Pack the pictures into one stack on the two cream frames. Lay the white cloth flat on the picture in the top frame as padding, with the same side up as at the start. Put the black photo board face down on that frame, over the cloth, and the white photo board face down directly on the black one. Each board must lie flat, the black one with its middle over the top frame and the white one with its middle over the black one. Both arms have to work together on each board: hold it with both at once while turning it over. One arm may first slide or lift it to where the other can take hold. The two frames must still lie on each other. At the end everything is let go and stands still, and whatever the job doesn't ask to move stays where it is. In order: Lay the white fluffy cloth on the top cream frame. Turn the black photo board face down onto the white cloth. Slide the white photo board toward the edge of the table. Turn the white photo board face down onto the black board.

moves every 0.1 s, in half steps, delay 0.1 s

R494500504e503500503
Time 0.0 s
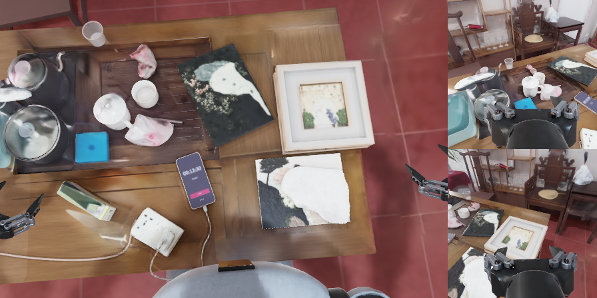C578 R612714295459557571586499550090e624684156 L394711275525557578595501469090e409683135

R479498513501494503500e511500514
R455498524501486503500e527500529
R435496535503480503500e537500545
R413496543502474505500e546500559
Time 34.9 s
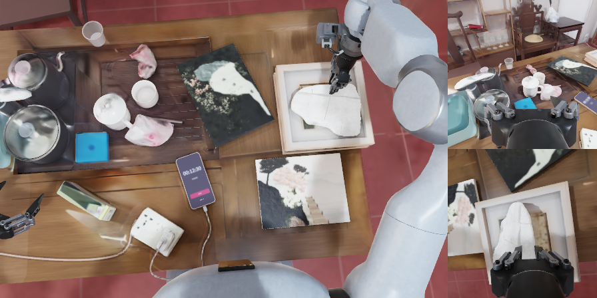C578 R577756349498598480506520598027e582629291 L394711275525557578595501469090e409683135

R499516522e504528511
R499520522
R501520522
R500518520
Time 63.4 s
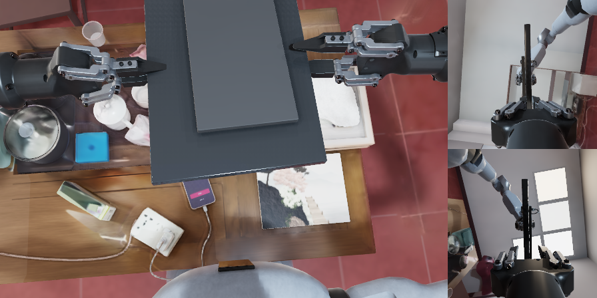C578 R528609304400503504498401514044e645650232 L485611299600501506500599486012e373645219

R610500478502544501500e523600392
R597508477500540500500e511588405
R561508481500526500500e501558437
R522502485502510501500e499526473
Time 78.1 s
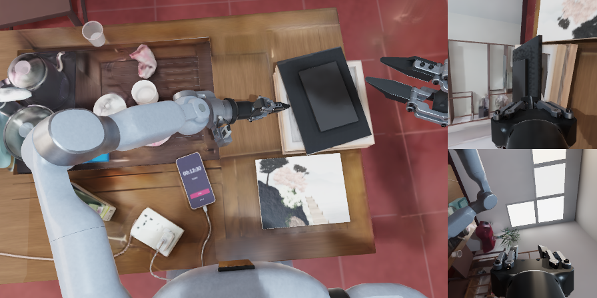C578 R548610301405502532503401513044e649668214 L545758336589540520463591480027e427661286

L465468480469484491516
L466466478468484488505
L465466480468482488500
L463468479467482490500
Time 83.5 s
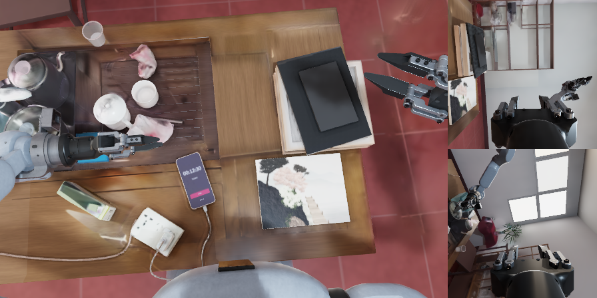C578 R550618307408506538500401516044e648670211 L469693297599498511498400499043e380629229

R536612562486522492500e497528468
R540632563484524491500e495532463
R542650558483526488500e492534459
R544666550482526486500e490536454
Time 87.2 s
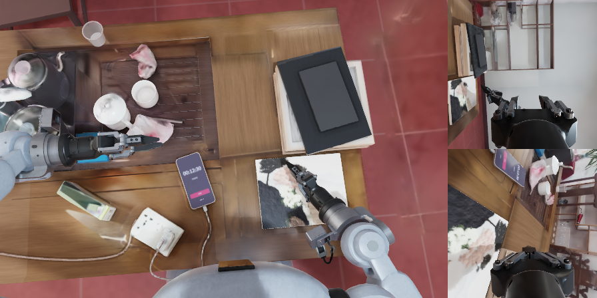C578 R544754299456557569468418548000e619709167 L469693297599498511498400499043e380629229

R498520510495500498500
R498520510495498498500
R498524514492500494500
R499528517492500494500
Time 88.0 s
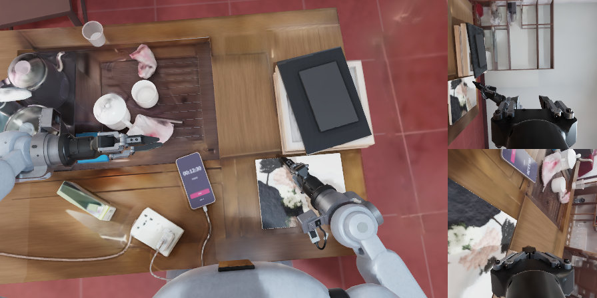C578 R542764304459567562463426556000e620718180 L469693297599498511498400499043e380629229

R499518513495500496500
R497518512495500496500
R499526513492500494500
R497528516492500494500
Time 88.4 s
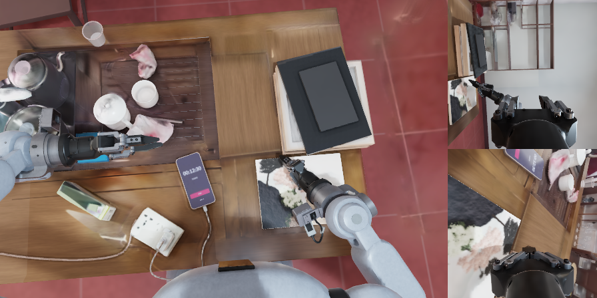C578 R542768306462572558460430560000e619722186 L469693297599498511498400499043e380629229

R497526516491500496500
R497526516491500496500
R497528516492502494500
R498522514493502495500
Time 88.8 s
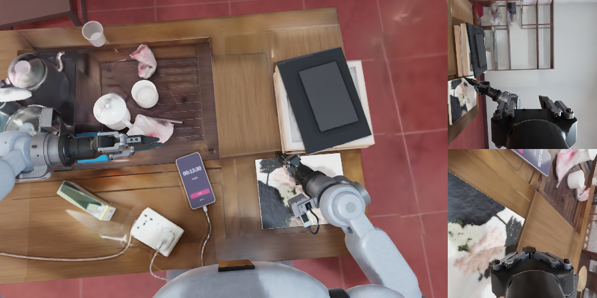C578 R541773309465577554458436564000e617727194 L469693297599498511498400499043e380629229

R497522512493500495500
R499526513492500494500
R496530514490500493500
R496526514492500494500
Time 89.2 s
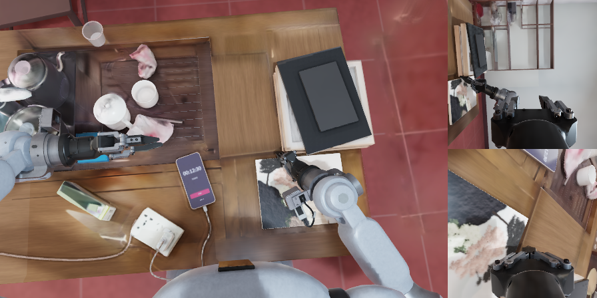C578 R540778310468581549455442568000e615730199 L469693297599498511498400499043e380629229

R498524510495500498500
R499526506
R500528504
R501526503
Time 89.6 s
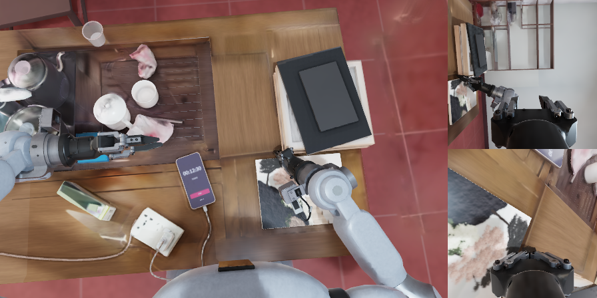C578 R540783312469582547454443569000e614732202 L469693297599498511498400499043e380629229

R508516491
R514508478
R520502474
R521504472
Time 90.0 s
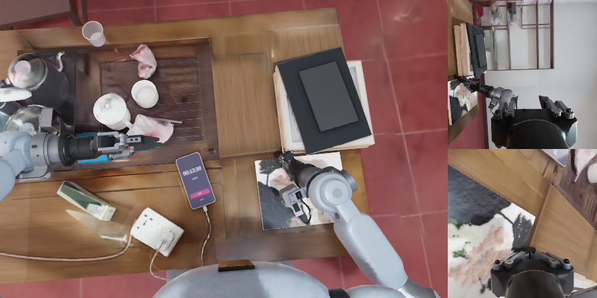C578 R541784309469582548455443569000e615730199 L469693297599498511498400499043e380629229

R525504478
R530504482
R532504486
R530504487
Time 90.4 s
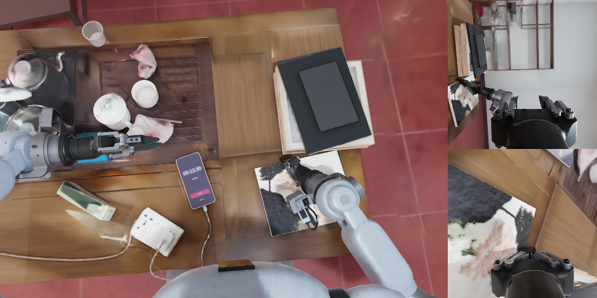C578 R546784306469582548455443569000e618726194 L469693297599498511498400499043e380629229

R531504485
R531504485
R531506483
R530506482
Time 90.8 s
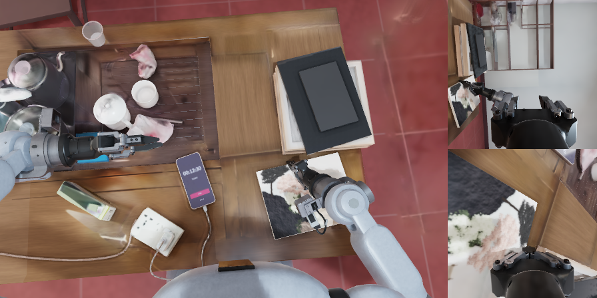C578 R551784304468582548455443568000e621722190 L469693297599498511498400499043e380629229

R526506476
R520506469
R517506466
R517508466
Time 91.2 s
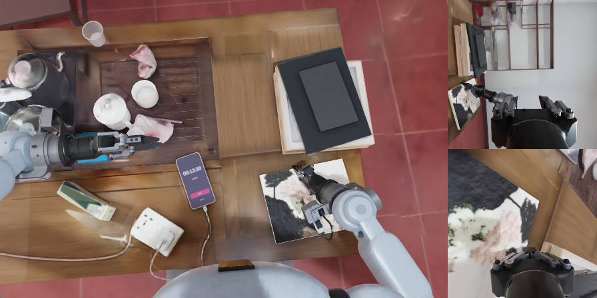C578 R554784299469582548455442568000e623718185 L469693297599498511498400499043e380629229

R516508468
R515510465
R515510465
R518510464e513470480
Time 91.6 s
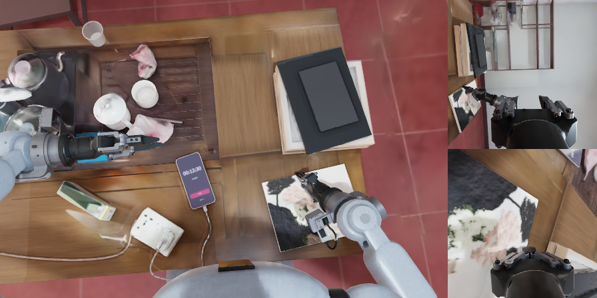C578 R556784294468582548455442568000e625713180 L469693297599498511498400499043e380629229

R518510464
R518510464495500498500
R518510464
R517510466
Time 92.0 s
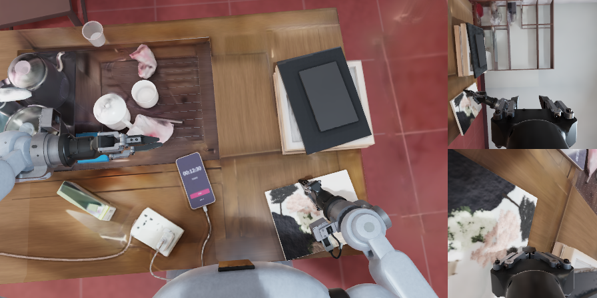C578 R559784289469582548455443569000e626707175 L469693297599498511498400499043e380629229

R514510467
R515508470
R515508471
R513508475
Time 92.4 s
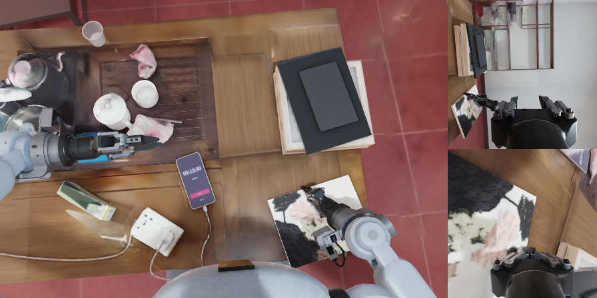C578 R560784284469582548455443569000e626703171 L469693297599498511498400499043e380629229

R511508481
R511510481
R511508481
R511508481
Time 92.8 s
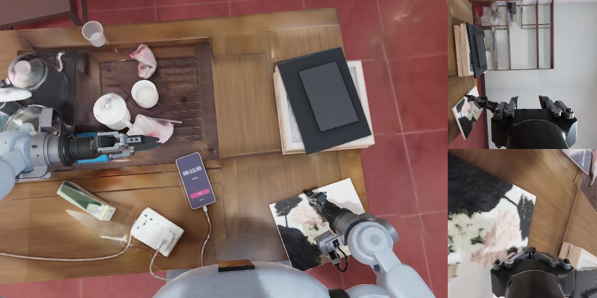C578 R561784282469582548455443569000e626700168 L469693297599498511498400499043e380629229

R511510481
R510510482
R508510482
R510510482
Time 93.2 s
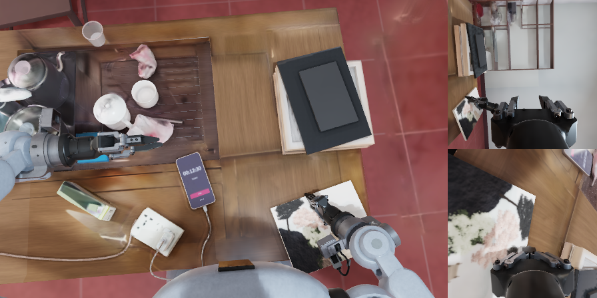C578 R562784280469582548455443568000e626698166 L469693297599498511498400499043e380629229

R510510482
R510508482
R510508482
R509508484
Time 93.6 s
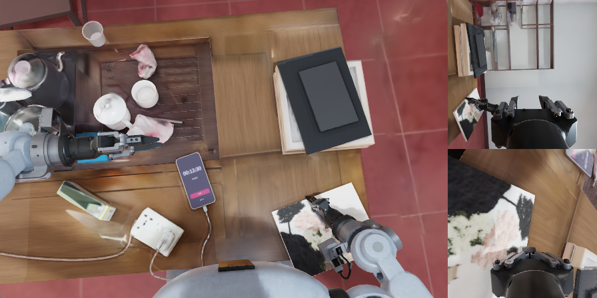C578 R563784277469582547455443569000e626696165 L469693297599498511498400499043e380629229

R509508484
R509508484
R509508484
R507508488
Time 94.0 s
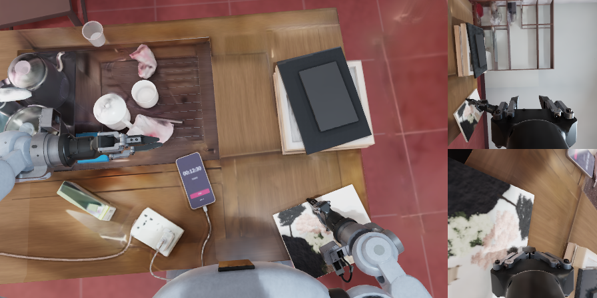C578 R564784276469582547455443569000e626694163 L469693297599498511498400499043e380629229

R507508490
R506508492
R505508493
R505508493
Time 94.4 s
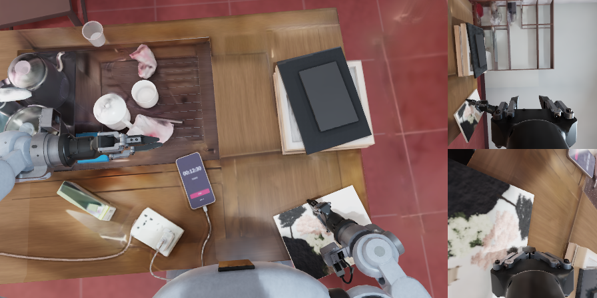C578 R564784275469582547455443569000e625693162 L469693297599498511498400499043e380629229

R505508493
R507508494
R507508494
R505508493
R505508493
R507508488
R511508481
R508494486500500500500
R504482495504500502500
R500470504507500503500
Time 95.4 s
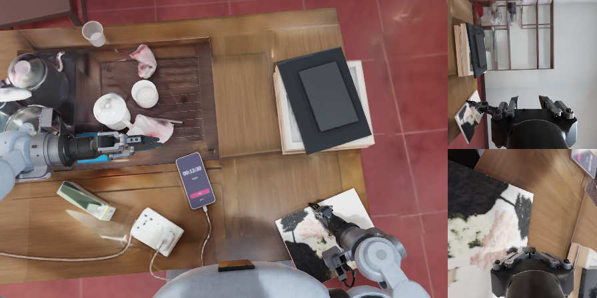C578 R565783273469582547455443569000e624690159 L469693297599498511498400499043e380629229

R497466507507500503500
R513454480514504508540
R528440451523508512540
R544444425521512511537
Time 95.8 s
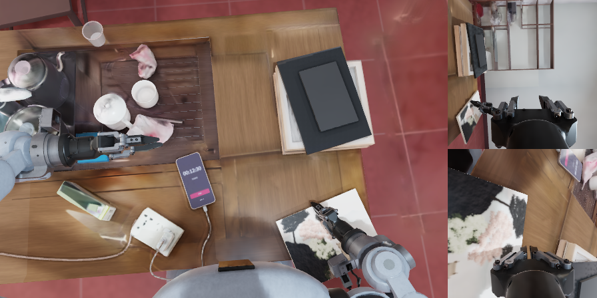C578 R567774269465575557460433563027e617678150 L469693297599498511498400499043e380629229

R543444427523510512517
R545444428523510512505
R550450426519512511500
R547450427520512509500
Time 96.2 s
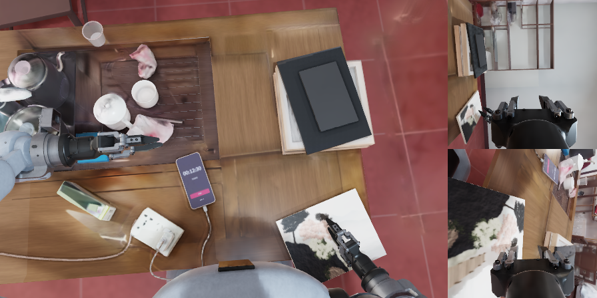C578 R575762254463560571471420553043e600656136 L469693297599498511498400499043e380629229

R547448427522510510500e417440475
R547450427521510511500e431454483
R549450428521512511500
R530472456513506506500
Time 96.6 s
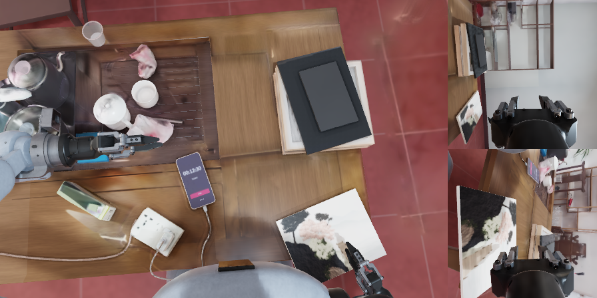C578 R583751240464543582482410540043e587645132 L469693297599498511498400499043e380629229

R514496484
R500496504
R498496504
R498496505
